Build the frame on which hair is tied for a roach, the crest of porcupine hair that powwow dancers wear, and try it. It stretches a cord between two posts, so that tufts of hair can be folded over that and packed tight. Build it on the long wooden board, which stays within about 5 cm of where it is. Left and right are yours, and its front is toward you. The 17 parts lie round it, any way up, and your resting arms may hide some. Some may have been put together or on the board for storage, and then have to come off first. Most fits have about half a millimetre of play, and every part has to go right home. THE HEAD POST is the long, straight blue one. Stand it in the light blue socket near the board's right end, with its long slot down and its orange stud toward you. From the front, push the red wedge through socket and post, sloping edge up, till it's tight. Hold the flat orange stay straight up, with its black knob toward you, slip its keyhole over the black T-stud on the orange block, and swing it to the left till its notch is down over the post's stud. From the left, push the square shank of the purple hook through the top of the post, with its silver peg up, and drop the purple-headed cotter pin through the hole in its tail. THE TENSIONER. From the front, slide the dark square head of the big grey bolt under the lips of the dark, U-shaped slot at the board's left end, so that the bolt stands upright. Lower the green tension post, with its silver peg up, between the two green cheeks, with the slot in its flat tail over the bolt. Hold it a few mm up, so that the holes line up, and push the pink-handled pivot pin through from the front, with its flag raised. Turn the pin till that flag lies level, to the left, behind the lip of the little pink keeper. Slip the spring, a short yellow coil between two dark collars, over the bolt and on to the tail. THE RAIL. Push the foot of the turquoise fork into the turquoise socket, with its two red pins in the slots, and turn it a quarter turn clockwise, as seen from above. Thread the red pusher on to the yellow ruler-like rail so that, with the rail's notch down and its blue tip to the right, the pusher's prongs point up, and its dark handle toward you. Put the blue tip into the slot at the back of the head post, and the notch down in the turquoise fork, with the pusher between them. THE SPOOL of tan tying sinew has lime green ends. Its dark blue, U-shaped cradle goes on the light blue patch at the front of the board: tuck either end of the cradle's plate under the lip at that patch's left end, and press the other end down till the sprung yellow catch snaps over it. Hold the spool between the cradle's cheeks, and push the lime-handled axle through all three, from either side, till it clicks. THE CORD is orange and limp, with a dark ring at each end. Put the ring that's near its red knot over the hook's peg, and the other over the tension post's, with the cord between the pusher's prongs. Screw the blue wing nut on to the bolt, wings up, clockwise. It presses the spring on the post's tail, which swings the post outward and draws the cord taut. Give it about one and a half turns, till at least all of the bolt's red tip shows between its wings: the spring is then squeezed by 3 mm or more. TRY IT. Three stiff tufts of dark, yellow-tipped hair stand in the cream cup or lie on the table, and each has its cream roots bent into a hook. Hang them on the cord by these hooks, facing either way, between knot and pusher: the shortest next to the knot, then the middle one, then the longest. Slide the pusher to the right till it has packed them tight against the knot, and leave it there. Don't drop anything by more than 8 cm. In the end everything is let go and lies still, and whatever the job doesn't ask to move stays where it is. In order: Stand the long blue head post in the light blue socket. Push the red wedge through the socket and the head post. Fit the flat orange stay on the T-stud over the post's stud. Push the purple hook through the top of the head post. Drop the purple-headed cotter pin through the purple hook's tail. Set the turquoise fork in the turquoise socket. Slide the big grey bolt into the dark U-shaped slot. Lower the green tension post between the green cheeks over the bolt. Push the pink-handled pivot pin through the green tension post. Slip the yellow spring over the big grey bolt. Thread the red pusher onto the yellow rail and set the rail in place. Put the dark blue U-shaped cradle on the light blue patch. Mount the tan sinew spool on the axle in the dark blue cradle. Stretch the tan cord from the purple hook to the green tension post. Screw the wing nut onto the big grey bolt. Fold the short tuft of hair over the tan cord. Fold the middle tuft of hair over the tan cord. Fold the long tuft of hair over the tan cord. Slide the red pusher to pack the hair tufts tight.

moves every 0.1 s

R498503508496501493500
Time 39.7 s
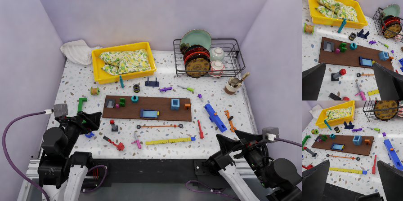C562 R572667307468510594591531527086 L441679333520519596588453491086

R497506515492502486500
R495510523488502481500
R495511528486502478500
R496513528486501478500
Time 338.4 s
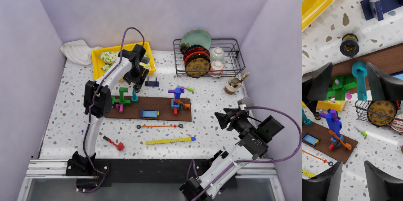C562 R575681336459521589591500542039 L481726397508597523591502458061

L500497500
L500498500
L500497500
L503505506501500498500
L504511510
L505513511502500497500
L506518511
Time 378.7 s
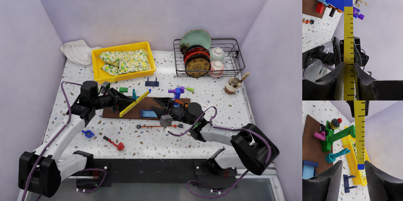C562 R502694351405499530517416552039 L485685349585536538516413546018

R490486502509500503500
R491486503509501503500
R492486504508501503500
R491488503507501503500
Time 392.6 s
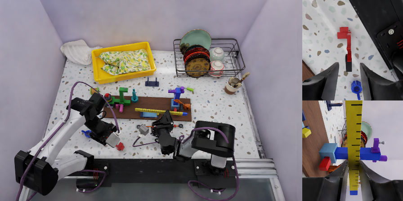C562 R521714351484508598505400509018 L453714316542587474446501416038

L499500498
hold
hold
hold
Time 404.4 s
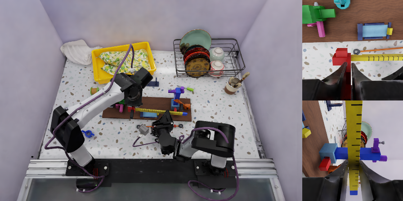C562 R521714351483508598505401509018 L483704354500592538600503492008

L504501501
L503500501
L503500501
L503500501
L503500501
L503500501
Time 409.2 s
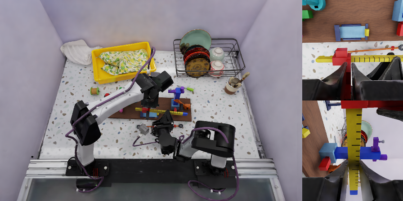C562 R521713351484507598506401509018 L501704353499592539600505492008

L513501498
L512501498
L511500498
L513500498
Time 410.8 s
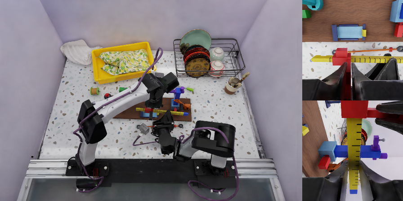C562 R522713351486508599506401508018 L504705352495592540599508494008

R496500500 L512500500500501495493
R496500500 L511499500500501495493
R495500500 L511499500500501495493
R495500500 L511499500500501495493
R495500500 L511499500500501495493
R495500500 L511499500500501495493
R495500500 L511499500500501495493
R495500500 L511499500500501495493
R495500500 L511499500500501495493
R495500500 L511499500500501495493
R495500500 L511499500500501495493
R495500500 L511499500500501494493
R495500500 L512499499500500494493
R495500500 L513499499500500493493
R495500500 L513499498499499492493
R495500500 L514499498499499491493
R495500500 L514499497499499491493
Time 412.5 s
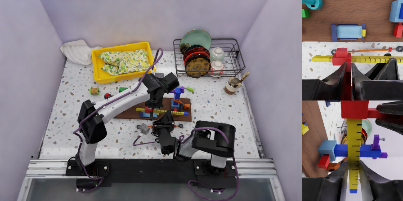C562 R523713351487508599505400508018 L504705352495592540600508494008

R495500500 L514499497499499491493
R495500500 L514499497499499491493
R494500500 L514499497499499491493
R494500500500497501490 L514499498499499491493
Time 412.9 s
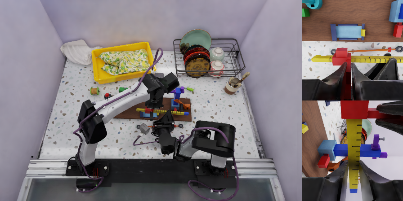C562 R523713351487508599505400508018 L505705352495592540600507495008

R494500500500497501490 L513499498499499491493
R494500500500497501490 L513499498499500492493
R494500500500497501490 L513499498499500492493
R494500499499497501490 L513499498499500492493
R494500500499497501490 L513499498499500492493
R494500500499497501490 L513499498499500492493
R493500500500497501490 L513499498499500492493
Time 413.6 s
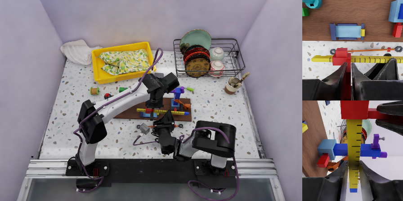C562 R523713351488508599504400508018 L505705352495592539600507496008

R493501500500497502490 L513499498499500492493
R493500500500497502490 L513499498500500492493
R493500500500497502490 L513499498499500492493
R493500500500496502490 L509498499499500492493
R493500500500496502490 L506498499499500493493
R493500500500496502490 L502498499499500493493
R493501500500496502490 L499497499499500493493
R492500500500496502490 L496497500499500493493
R491499500500496502490 L491495500500500494493
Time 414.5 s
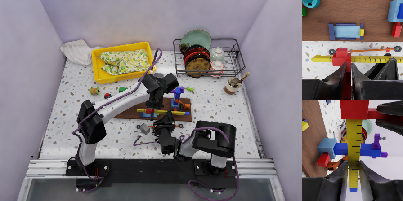C562 R524714351488508599502400509018 L505706352497592539600505496008

R491499500500496503490 L494495500500500495493
R492499500500497504490 L496494500500501496493
R497499500500500504490 L493494501
R498499500500500504490 L493494501
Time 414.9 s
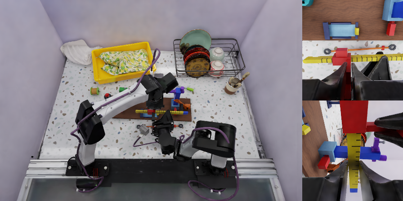C562 R522714351484509598502400509018 L507706351501593538600500496008

R499499500500501504490 L495494501
R499499500500501504490 L497494501
R499499500500501503490 L499494501
R499499500500501503490 L501494501
L502495500
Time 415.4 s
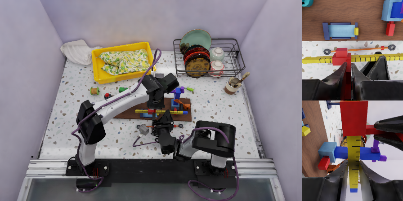C562 R522714351484509598502400509018 L507705351501592538600501496008

L503496500
L501496500
L500495500
L499495500
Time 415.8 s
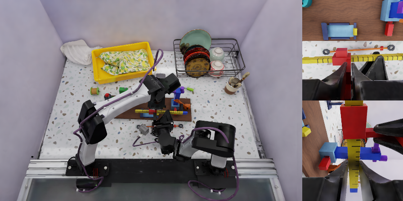C562 R521714351484509598503400509018 L508706351501592539600501496008

L498495500
L499496500
L499496500
L499496501
L499496501
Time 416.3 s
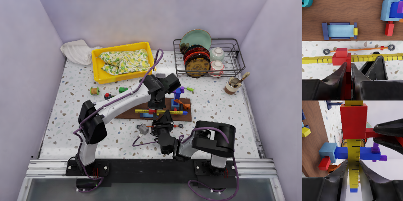C562 R521714351485508598504400509018 L508705351500592539600502496008

L499497501
L500497501
L500497501
L500497501
L500498501
L500498500
L500498501
L500498500
L500498500
L500498500
L500498501
L500498500500501500529
L500498500500500500529
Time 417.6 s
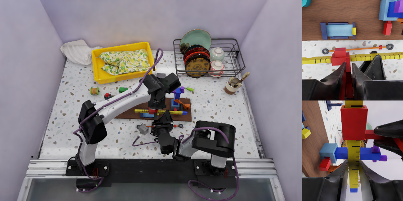C562 R520714351483508598506401509018 L511704351505592539600497495022

L498499501500500501525
R505499500501502498490 L482508499500499509500
R506499500501503497490 L475511497499498512500
R507499500501503497490 L475511497499498512500
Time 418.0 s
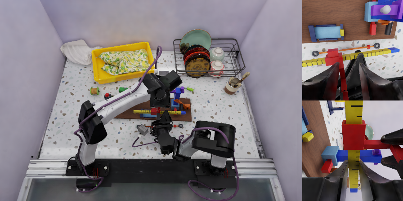C562 R519714351481509598507401510018 L515702352511591539599490493036

R506499500501503497490 L476511497499498512500
R506499500501503498490 L474502491498498512500
R506499500501502498490 L476491485497497511500
R504499500 L482475484501497508500
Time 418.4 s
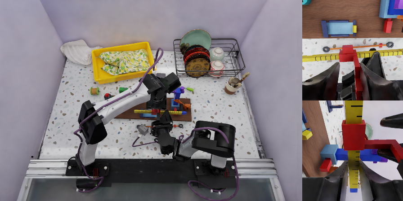C562 R520714351483508598505401509018 L508703350501593537600501496036

R503500500 L490461485505497504500
R504501501 L496450487512499501500
R504501501 L498446488517500499500
R502500501 L499447500518502496500
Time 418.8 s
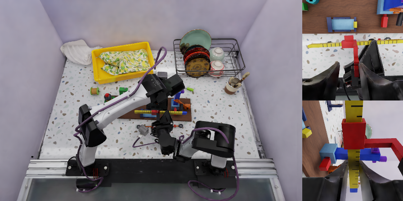C562 R521714350483508598504400509018 L509694345499590544600503495036

L501446512518504493500
L502456532517502491500
L503467545516501491500
L505478547513500492500
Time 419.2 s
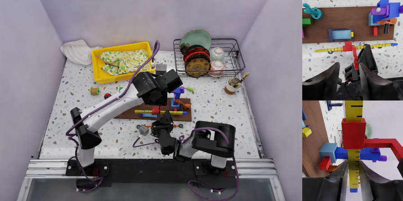C562 R521714350483508598504400509018 L508681350507582557600497493036

L507486551512499492500
L509491551512498493500
L511495552512497493500
L509504555512496494506
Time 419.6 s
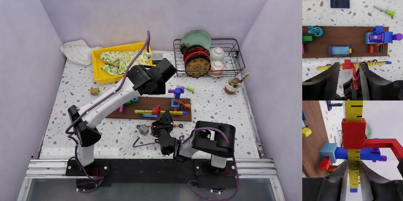C562 R521714350483508598504400509018 L508678363510576565599490496036

L508513556511495496506
L508521555509495498505
L507524555509494499507
L507526556509494499507
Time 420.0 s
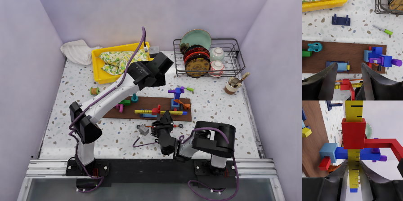C562 R521714350483508598504400509018 L508681376508570571599487502045

L505528554509494500505
L504528554509494500508
L503528555510494500508
L502528553510494500506
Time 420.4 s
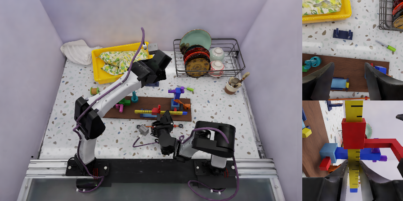C562 R521714350483508598504401509018 L507688389503565576599486508055

L502530553511495501510
L502531553512495501510
L503530550513496502507
L506535546513499503513
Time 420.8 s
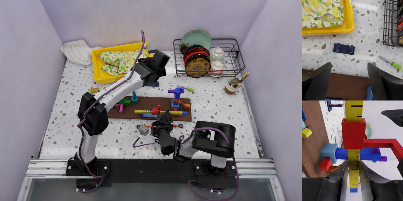C562 R521714350483508598504401509018 L506695400499558581598486512067

L509539543513501504512
L510535536511502504509
L511538524508506505500
L511541512505509506500
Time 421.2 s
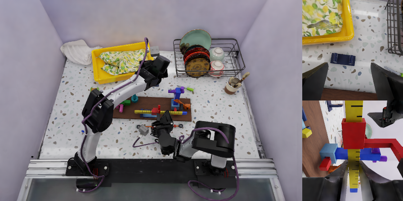C562 R521714350483508598504401509018 L508706407498553585599490508077

L510543504502511506500
L511533504501510504500
L509527503500509502500
L506525501499507501500
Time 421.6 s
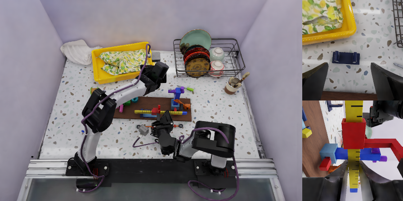C562 R521714350483508598504401509018 L507714406500552585600495503077

L503529498497506502500
L501527498496506502500
L502521500497505500500
L502518501498505500500
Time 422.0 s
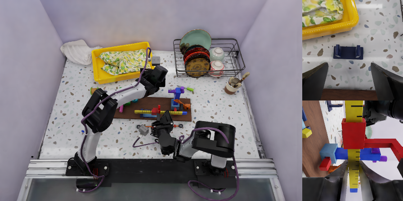C562 R521714350483508598504401509018 L506719403501555583600498500077

L501517502498504500500
L501515503498504500500
L501514503498503499500
L500515502498503499500
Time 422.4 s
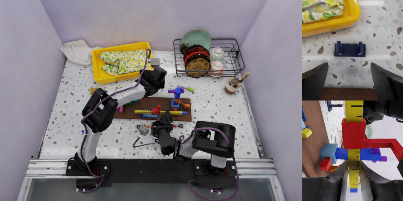C562 R521714350483508598504401509018 L505723402501558582600500499077

L501514502499503499500
L502511503499503499500
L504506505500503498500
L505504506501503498500
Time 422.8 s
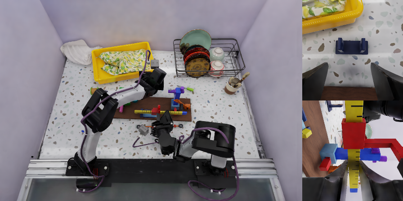C562 R521714350483508598504401509018 L504725401500559581600501499077

L505504506501503498500
L505504506501503498500
L504505505
L503506503
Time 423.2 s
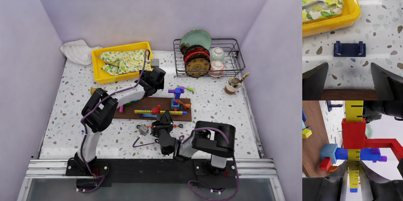C562 R521714350483508598504401509018 L505724403503557582600499497077

L502507501
L501508500
L500508499
L499506499
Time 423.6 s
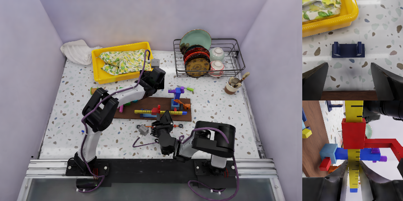C562 R521714350483508598504401509018 L505725403504558581600498496077

L499503499
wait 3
L499503508
L499506514501500501500
L499506516
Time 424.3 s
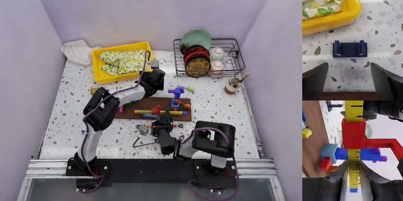C562 R521714350483508598504401509018 L504729404502559580600501496077

L502503519
L506494520503500498500
L509487521505500496500
L509485519505501496500
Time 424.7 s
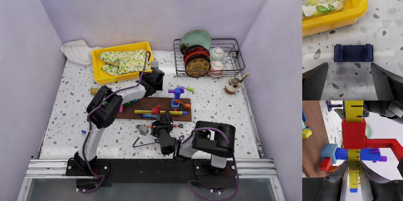C562 R521714350483508598505401509018 L503733407501561580600503497077

L508487517504500496500
L507489517504500496500
L508490517504500496500
L507491516504500497500
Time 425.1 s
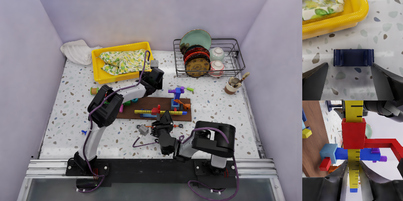C562 R521714350483508598505401509018 L503735409501561580600502497077

L507488514504500497500
L508485513504500497500
L508483511504500497500
L508482511504500496500
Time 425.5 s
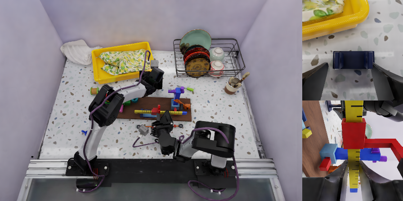C562 R521714350483508598505401509018 L503735410501560580600502497077

L507484510504500497500
L506486509503500497500
L505487508503500497500
L503491505
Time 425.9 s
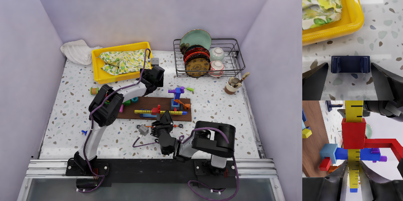C562 R521714350483508598505401509018 L505732412502558581600500497077

L501497502
hold
L501499500500500500464
L501499500500500500464
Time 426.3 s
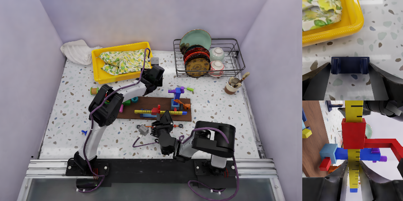C562 R521714350483508598505401509018 L505732412502558581600500497062

L501499500500500500474
L500500499500500500486
L500501499500500500486
L500501499500500500486
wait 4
L499490495498500500490
L498479492496499499490
